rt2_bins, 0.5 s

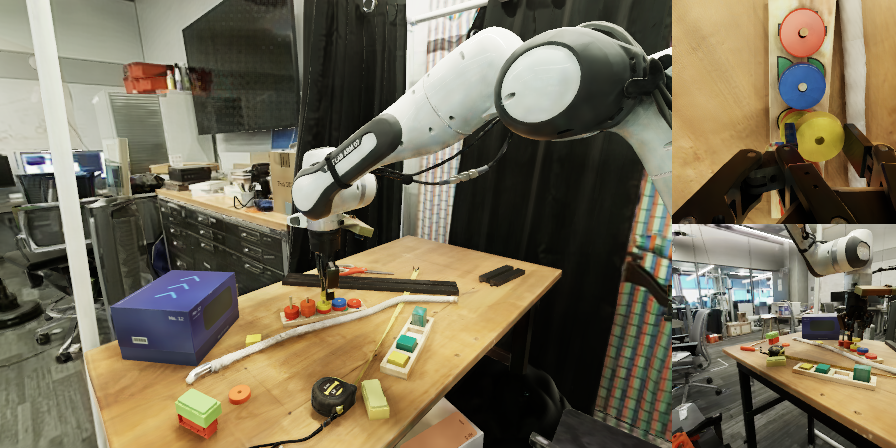R 678 -14 67, 0 -4 -100, -89 46 -2, 35. Camera 115 474 432, 71 -66 -25, -68 -73 -3

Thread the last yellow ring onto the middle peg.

0 128 128 128 128 127 128 253
